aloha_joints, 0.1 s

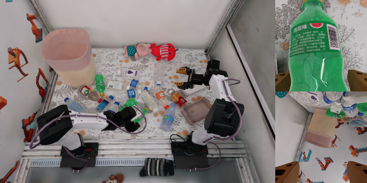R joints -15 88 67 -52 -69 89, 336 -233 228, 35 87 -35, -92 25 -30, 58. L joints -66 85 35 -5 -8 -9, 158 7 39, 35 -46 -82, -80 -61 0, 65. Camera -167 4 958, 49 -2 -87, -1 -100 2
[-1.150, 1.486, 0.611, -0.089, -0.148, -0.155, 0.70, -0.264, 1.542, 1.177, -0.904, -1.203, 1.556, 0.63]

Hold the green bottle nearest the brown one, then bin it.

[-1.153, 1.516, 0.609, -0.075, -0.154, -0.159, 0.70, -0.264, 1.542, 1.177, -0.904, -1.203, 1.556, 0.64]
